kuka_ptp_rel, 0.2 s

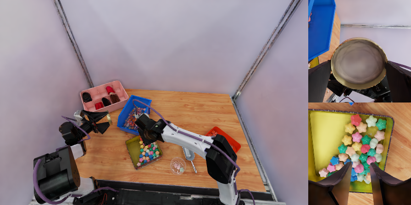R joints 57 117 96 -42 10 20, 276 78 100, 40 28 -87, 56 -83 -1, 32. L joints 29 81 24 56 62 -90, 332 301 213, 85 -53 -1, 2 2 100, 85. Camera -92 31 849, 66 3 -75, 7 -100 2

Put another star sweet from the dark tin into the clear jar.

R: PTP_REL {A1 0.53, A2 8.17, A3 12.88, A4 -3.39, A5 1.03, A6 1.69}
R: GRIP(31.6)
L: GRIP(72.0)
